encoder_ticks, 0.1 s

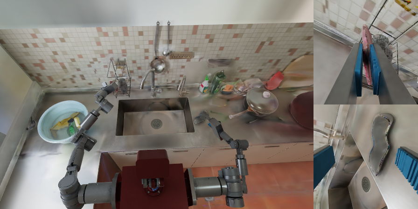R joints 108 -62 92 94 -138 54 55, 492 -442 296, 84 20 -50, -38 -44 -81, 74. L joints -150 -80 138 -72 -11 66 -74, 729 297 466, 83 -2 -55, 26 -87 42, 8. Camera -97 -2 1413, 56 -3 -83, -5 -100 1
3280,1344,3095,3115,482,2663,2677,74,342,1136,3620,1234,1924,2798,1209,8

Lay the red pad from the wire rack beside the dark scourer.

3280,1344,3095,3115,482,2663,2677,74,367,1138,3590,1173,1957,2832,1207,0
